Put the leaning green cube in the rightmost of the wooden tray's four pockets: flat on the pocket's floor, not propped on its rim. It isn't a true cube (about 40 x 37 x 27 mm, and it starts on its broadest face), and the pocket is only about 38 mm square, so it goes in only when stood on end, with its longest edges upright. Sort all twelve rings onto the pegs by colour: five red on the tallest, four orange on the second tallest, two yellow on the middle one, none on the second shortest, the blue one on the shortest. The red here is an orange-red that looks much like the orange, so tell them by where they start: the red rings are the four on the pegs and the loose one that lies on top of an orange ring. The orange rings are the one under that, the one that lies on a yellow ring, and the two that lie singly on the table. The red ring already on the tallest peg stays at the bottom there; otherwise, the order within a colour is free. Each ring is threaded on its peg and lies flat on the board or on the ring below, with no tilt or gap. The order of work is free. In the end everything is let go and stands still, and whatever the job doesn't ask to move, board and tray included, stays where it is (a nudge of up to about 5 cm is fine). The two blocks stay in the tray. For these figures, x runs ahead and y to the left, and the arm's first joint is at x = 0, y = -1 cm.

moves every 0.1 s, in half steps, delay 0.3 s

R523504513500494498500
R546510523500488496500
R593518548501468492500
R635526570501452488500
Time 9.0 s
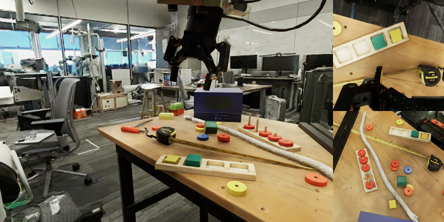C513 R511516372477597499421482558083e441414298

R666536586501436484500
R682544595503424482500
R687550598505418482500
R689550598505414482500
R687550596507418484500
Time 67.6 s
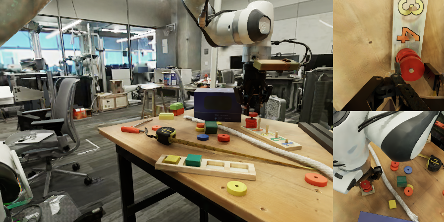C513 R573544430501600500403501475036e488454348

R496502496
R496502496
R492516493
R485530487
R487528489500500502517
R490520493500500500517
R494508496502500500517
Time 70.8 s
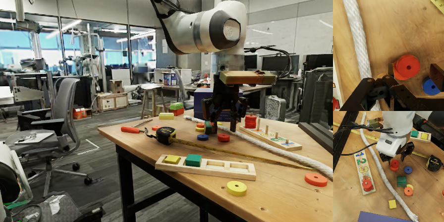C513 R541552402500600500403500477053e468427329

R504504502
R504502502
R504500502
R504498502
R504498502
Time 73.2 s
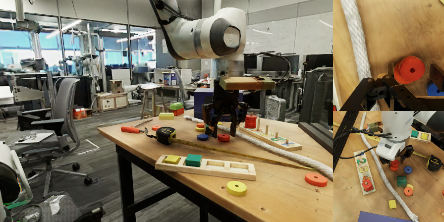C513 R542555403500600499403500477052e470428331

R498480498500500500465
R498456498500500500465
R515414513500498500465
R528374524
R559374550
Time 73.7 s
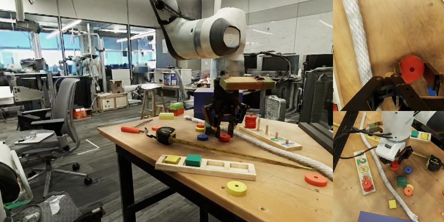C513 R542555404500600500403500477035e470428331

R587392571496496502490
R610434587496496504490
R627476598494494504490
R624516594494494504490
R618536587494494506490
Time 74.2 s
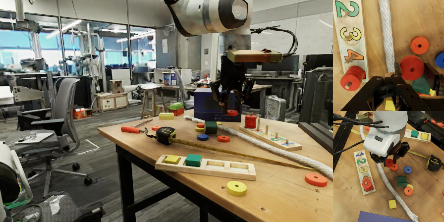C513 R551536413502600502403503477035e471429332

R588548559494494506490
R560546536494494504490
R537528516496494504490
R520506505496494504490
R512490495496494504490
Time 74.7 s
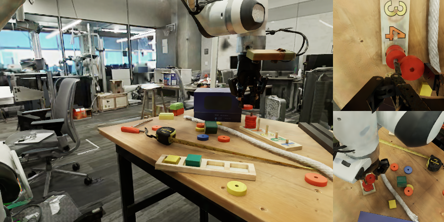C513 R569540429502600501403502476035e483446344

R509490491496494504490
R507492490496496504490
R505492488496496504490
R505494490
R504496494
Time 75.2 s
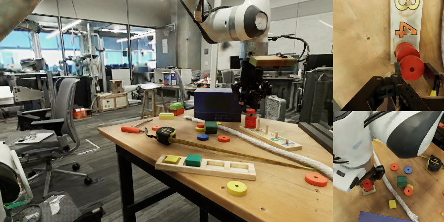C513 R571541430502600501403502476035e486451347

hold
hold
hold
hold
hold
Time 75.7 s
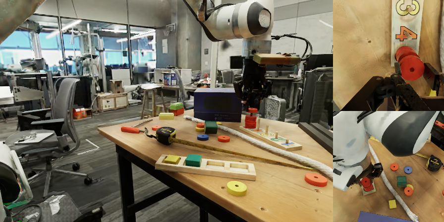C513 R572541429500600499403500475035e487452347

hold
hold
hold
R500500498
R498500496
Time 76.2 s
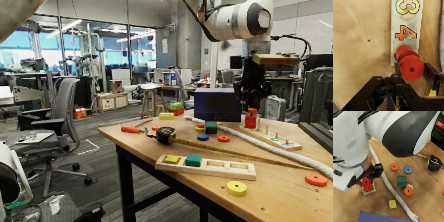C513 R572541429500600499403500474035e487452347

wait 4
R496504498
R498508498
R498510498
R498514498
R500514498
R500514500
R504512504
R506512506
R506512506
R506512508
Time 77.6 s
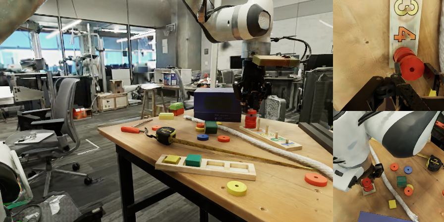C513 R571542429499600499403499474035e487452347

R506512508
R506512508
R506512508
R506512508
R506512508
R506512508
R506512508
R506512506
R506512506
R504512504
R502508502
R502494502
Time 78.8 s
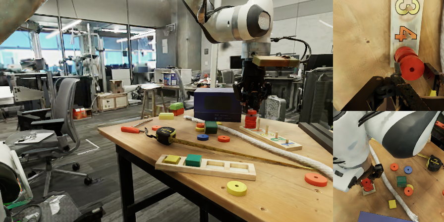C513 R572543429500600499403500474035e487453347

R500492500
R500492500
R500492500
R500492500
R500492500
R500494500
R498496498
R498498498
R498498498
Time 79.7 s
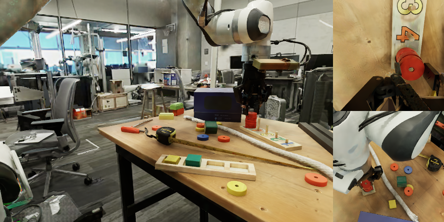C513 R572544430500600500403500474035e488454348

R498498498
R498498498
R498498496
R498498496
R498498496
R498498498
R490502493
R483508487
R483506487500498500517
R485504487500498500517
R487500489500498500517
R487502491500498500511
R485480489
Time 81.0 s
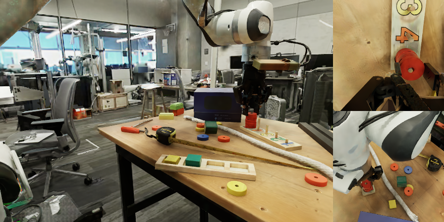C513 R572545429500600499403500475039e488454348

R483460487
R449450459502494500500
R413450431500490500500
R380468403500484500500
R359484387500478500500
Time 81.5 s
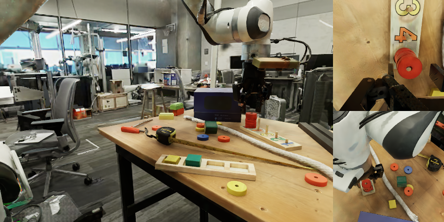C513 R571541429501600500403500475053e485449345

R358522381500474500500
R362554383500474500500
R396582406500478498500
R427596430500484498500
R459584457502488498500
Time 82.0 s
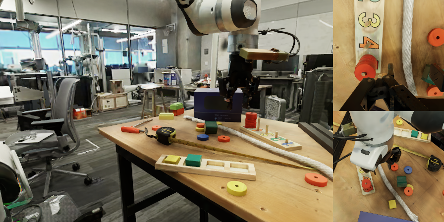C513 R554538417499600500406499467053e476434337

R480568473502490498500
R495540486502492496500
R502522494502494498500
R504512498502494498500
R506508500
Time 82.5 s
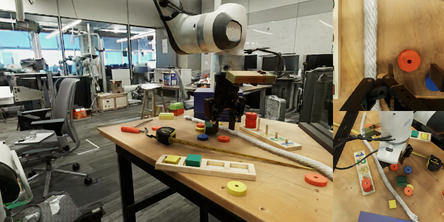C513 R542552407499600499408499461053e471429332

R506508500
R506508498
R504510498
R504508496
R504506496
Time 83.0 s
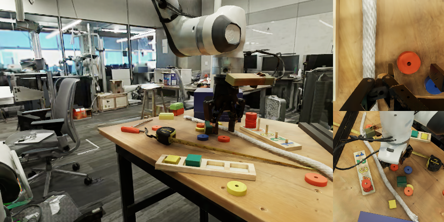C513 R542553407500600499408499460053e471429332

R504504498
hold
hold
hold
hold
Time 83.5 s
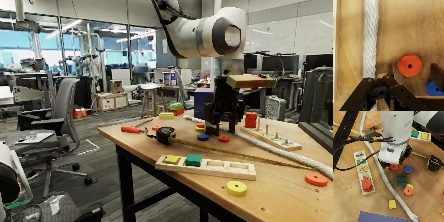C513 R543555406500600500409500459053e471429332

R498510502
R496522502
R496524502
R496522502
R496514502
R496506504
R498502504
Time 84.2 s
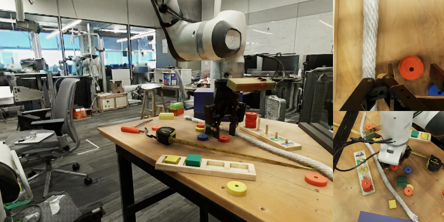C513 R543557406500600500409500459053e472430333

R496500504
R496498504
R496498504
R498500502500502500460
R498500502500502500460
R498500502500502500460
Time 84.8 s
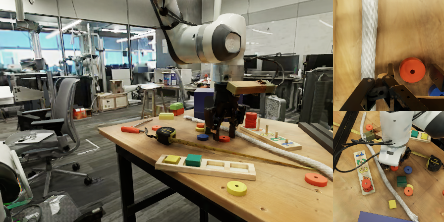C513 R543558406500600500409500459053e473431333

R500500500500502500460
R500474500500502500465
R502446500500504500465
R531404512500510500465
R558368522500516502490
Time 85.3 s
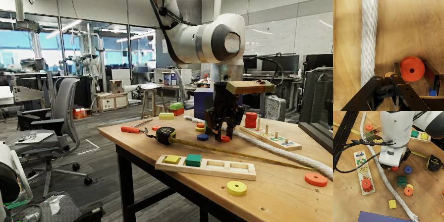C513 R543558406500600500409500458036e472430333

R601382540498524502490
R634412552498528504490
R642462557496526504490
R642504559494522506490
R609538549495516508490
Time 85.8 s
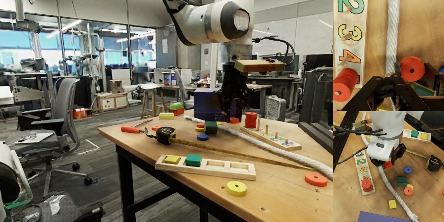C513 R552542411503600502407503464036e473431333

R581552539495510508490
R548540525496508506490
R527518514496506506490
R512500505498506506490
R506488500498506506490
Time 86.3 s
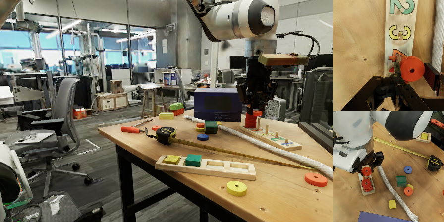C513 R573544419503600501404503473036e484443341

R504486496498506506490
R502490494498506506490
R502494494498504504490
hold
R500504500
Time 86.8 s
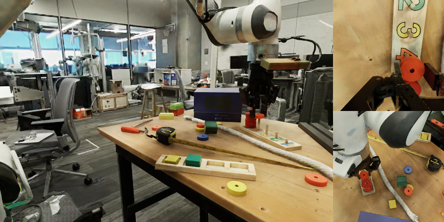C513 R574544420502600500403502474036e486447343

R498506502
R498504502
hold
hold
hold
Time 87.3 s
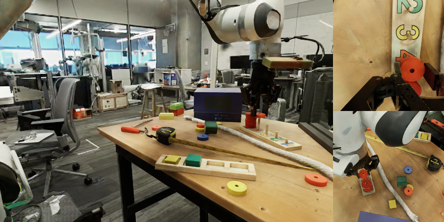C513 R575544420500600500403500475036e487448343

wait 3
R498502496
R498508494
R498510494
R498514494
R498516496
R498516498
R500516500
R502514502
R504512502
R504512502
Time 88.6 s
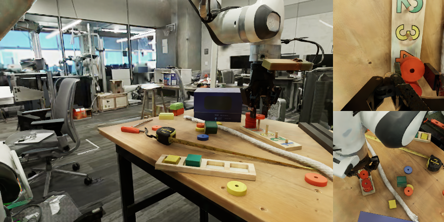C513 R574545420500600500403500476036e487449343

R504510502
R504510502
R504510502
R504510502
R504510502
R504510502
R504508502
hold
R502496500
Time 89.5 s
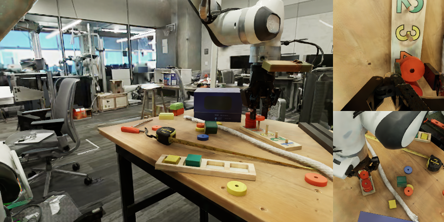C513 R575546420500600499403499476036e487449343

R500492500
R500494498
R498494498
R498494498
R498494498
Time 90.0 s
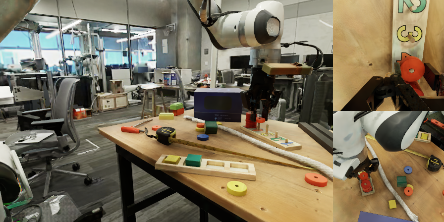C513 R575547420500600500403500475036e488450344

R498494498
R498494498
R498496498
R498498498
R496500496
R496500496
R496500496
R496500496
R496500496
R498500498
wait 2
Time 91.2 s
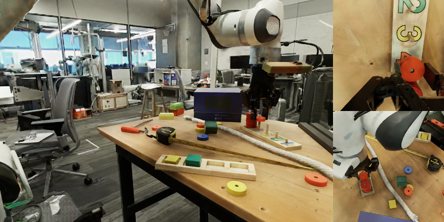C513 R575547420501600500403501475036e488449344

hold
R496520498
R494540496
R494552496
R496558498
R502542502502500500517
R506528506502500498517
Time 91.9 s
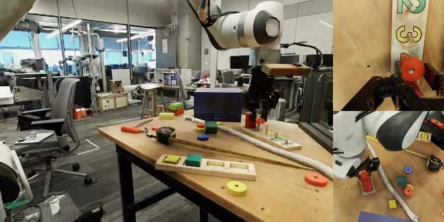C513 R574550419500600499403499475036e488449343

R511518509502500498517
R513514511502500498510
R511488513
R511464513
R487420519502512498500
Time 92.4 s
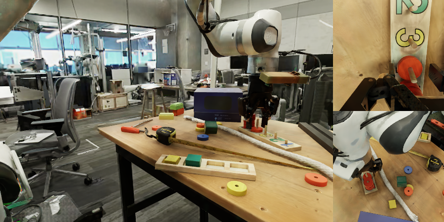C513 R572554418499600498403499476053e487449343

R461382521502522498500
R408390528500534500500
R362412531498544502500
R328454529498552504500
R311482524496556504500
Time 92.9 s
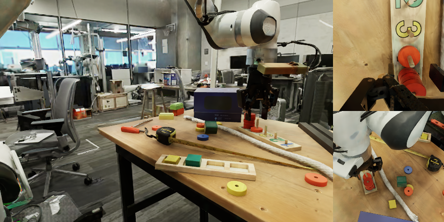C513 R571542422502600501402502483052e483445342

R315498520498560502500
R323502519500564500500
R329500519500566498500
R333496519502566498500
R337496520502564498500
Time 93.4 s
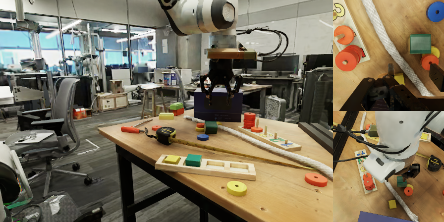C513 R541536430499600499401499511052e470434340

R339496522502560498500
R349520522502556498500
R357544523502552496500
R399574516500542496500
R435594510500532498500
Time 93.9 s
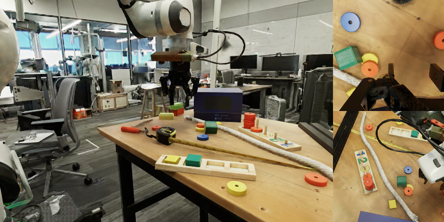C513 R504537437499600499413499550052e457427338

R476586506500522498500
R502576506502514498500
R513550509502510498500
R513528511502508498500
R513510511502506498500
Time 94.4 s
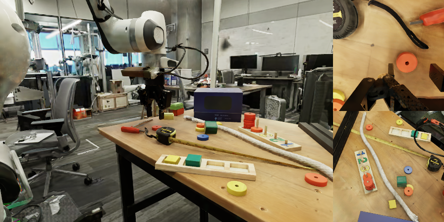C513 R488550438499600499423500563052e453427339

R513504511502506500500
R513502511500506500500
R513502509500506500500
R511502509
R509502511
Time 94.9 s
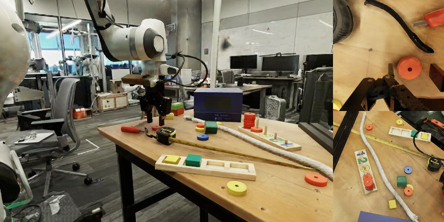C513 R489554438500600499424500565052e453428342

R507504512
R503504508
R500504504
hold
hold
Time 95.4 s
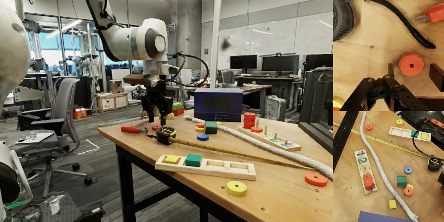C513 R490554439500600500425500566052e454429342

hold
R498498498
R498498496
R498498496
R498498496
R498498496
R498498496
R496508498
R494520498
R494524498
R494524498
R494518500
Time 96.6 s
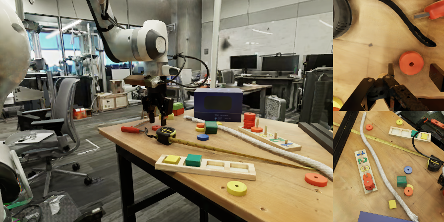C513 R490555440500600499425500566052e454429343

R496512504
R496508504
R496506506
R496506506
R496504506
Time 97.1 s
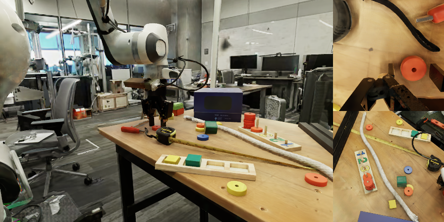C513 R490557439499600498425501566052e454430344

R496504504502500498460
R496504500502500498460
R498502498502500500460
R500502496500500500460
R500474496500500500465
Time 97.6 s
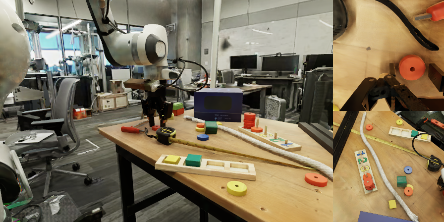C513 R490558440500600499425500566040e454430345

R502450496500498500465
R513398491500488500465
R527352486498478500490
R568336472496464500490
R607340457496454500490
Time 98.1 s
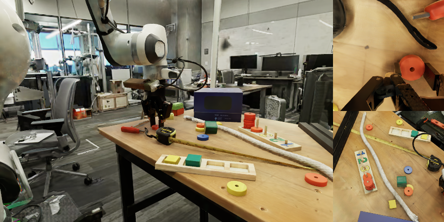C513 R490556441500600501425500566036e454429342

R649386444496446500490
R670432437494440500490
R678470439494436500490
R677488447494434502490
R675496455494434504490
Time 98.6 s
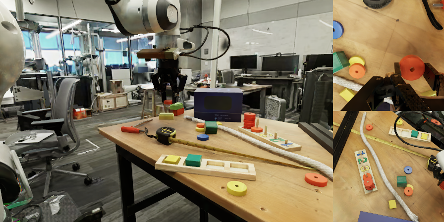C513 R508531436501600502411500545036e456425335

R676498461494434504490
R678498465494434504490
R680498466494436504490
R680498468494442504490
R680500468496446506490
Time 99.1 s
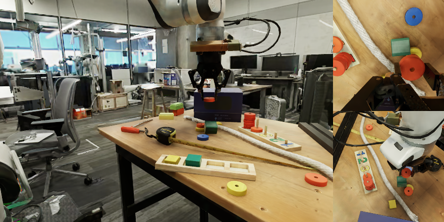C513 R541530425503600501400502509036e467429335

R639534479496456506490
R596570492498464506490
R550580503498474504490
R523572513498482504490
R515538515500488502490
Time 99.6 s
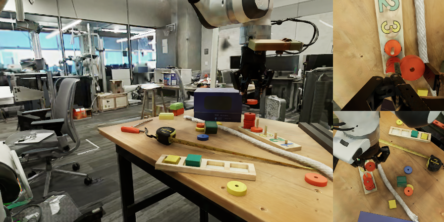C513 R570534417502600500402502480036e480439339

R515508513502492500490
R517490509502494500490
R514486507502494500490
R514490505502494500490
R512492503502494500490
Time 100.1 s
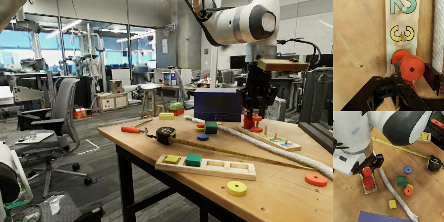C513 R571545418500600499403500476036e484445342

R510494501
R508498499
R504500500
hold
hold
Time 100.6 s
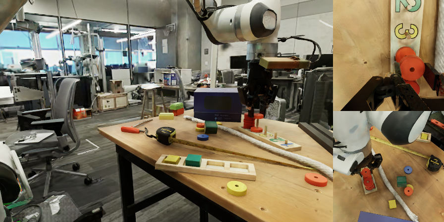C513 R572543418501600500404501474036e485445342

R494498498
R494498498
R496496498
R498498498
hold
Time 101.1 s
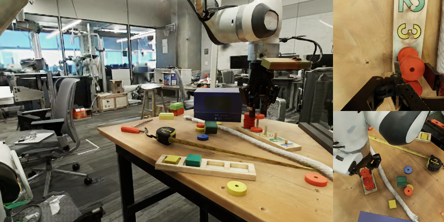C513 R573544419501600500404501473036e485446342

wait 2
R498504498
R496508498
R496512498
R496514498
R498514498
R498514500
R500512502
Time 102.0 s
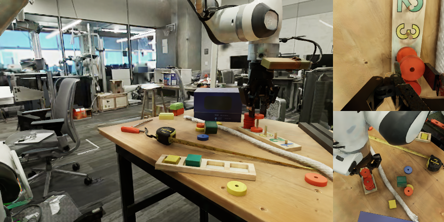C513 R573544418500600500404500473036e485446342

R502510504
R504510504
R504510504
R504510504
R504510504
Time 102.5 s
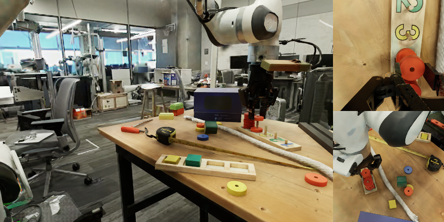C513 R572545418500600499404499473036e486447343

R504510504
R504510504
R504510504
R504510504
R504506504
R504500504
R502494504
R502492502
R500492500
R500492500
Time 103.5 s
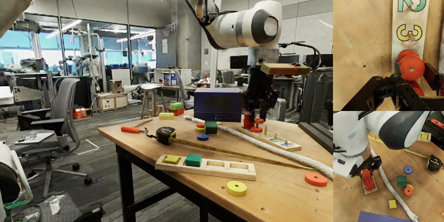C513 R573548419500600499404500473036e486447343

R498494498
R498494498
R496496498
R496496498
R496496498
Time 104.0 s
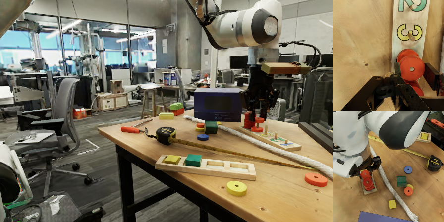C513 R573547419501600500404501473036e486447343

R496496498
R496498496
R496500496
R496502496
R496502496
R496502496
R496516496
R494530494
R496538496
R500542498
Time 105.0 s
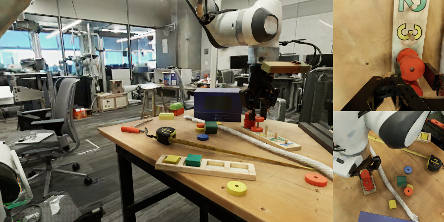C513 R573547419501600500404501473036e486447343

R504532502500500500517
R506522506502500498517
R508516507502500498517
R510514507502500498510
R510492503
